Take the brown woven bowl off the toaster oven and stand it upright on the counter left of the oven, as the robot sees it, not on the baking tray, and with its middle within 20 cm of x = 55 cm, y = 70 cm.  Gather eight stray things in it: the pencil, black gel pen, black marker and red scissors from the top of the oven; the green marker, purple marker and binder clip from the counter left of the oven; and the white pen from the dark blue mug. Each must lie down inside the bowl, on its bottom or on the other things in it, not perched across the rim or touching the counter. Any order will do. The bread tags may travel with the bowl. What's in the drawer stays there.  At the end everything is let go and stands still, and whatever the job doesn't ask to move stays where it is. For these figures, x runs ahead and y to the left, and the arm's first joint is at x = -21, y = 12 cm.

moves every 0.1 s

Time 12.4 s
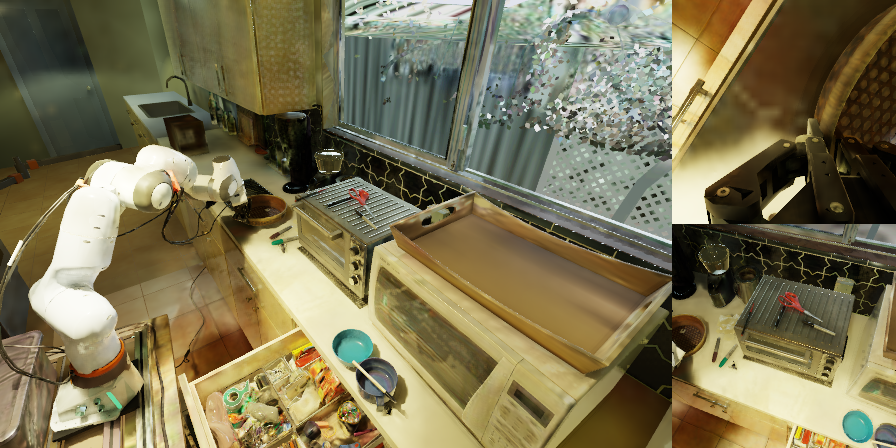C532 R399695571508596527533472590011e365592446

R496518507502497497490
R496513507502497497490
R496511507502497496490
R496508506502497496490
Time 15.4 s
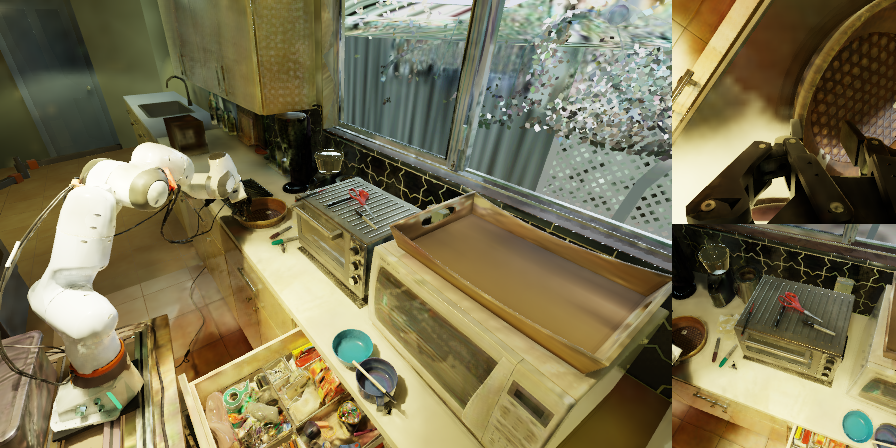C532 R400686572513595530527468591040e363589443

R539430460494481495500
R551432458493477494500
R556435460492475493500
R557436465492474493500
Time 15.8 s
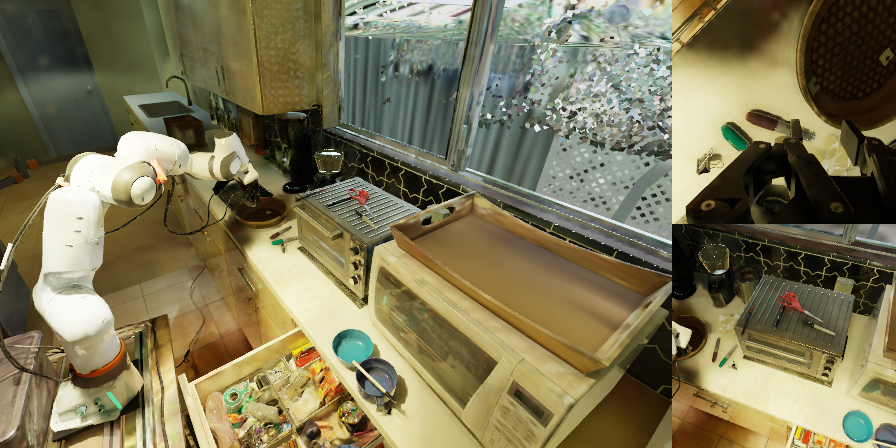C532 R418665561517595526506472596040e363582434

R555437469493473493500
R555437472493473494500
R555437473493472494500
R556437474493472494500
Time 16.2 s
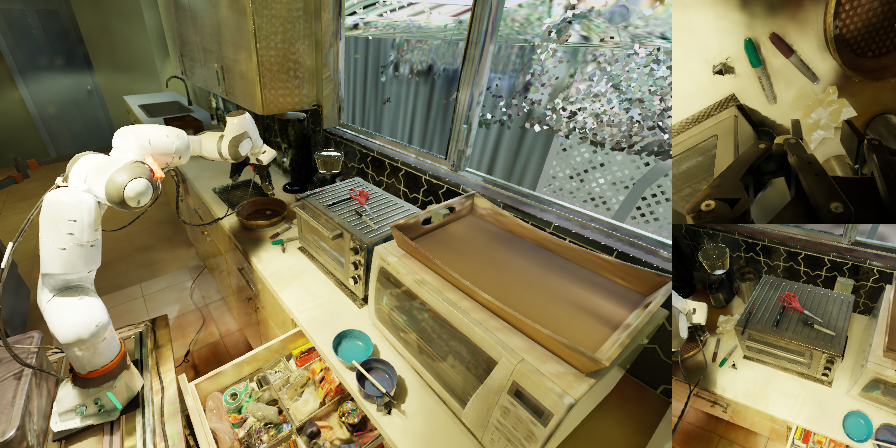C532 R437645551521595523480481596040e365581430

R557437475494472494500
R558437477494472494500
R562450479494471494500
R567462480493470493500
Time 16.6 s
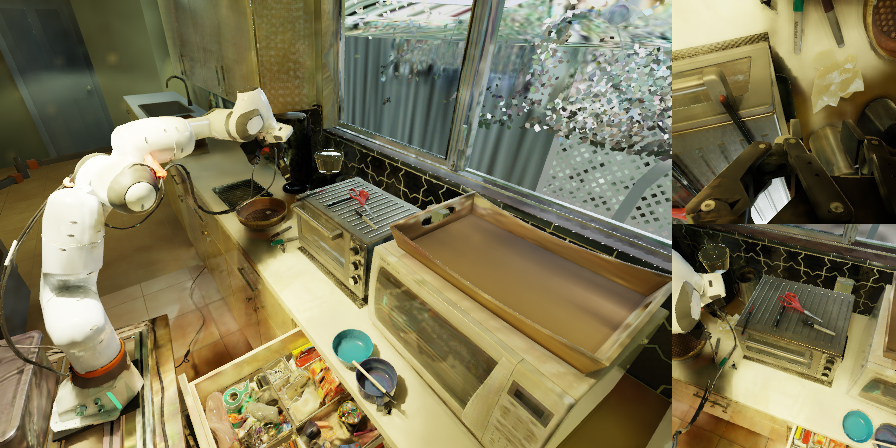C532 R454625541525594522455491589040e370582429

R564485483494472494500
R561501486495474494500
R547509491496480496500
R535510494497484497500
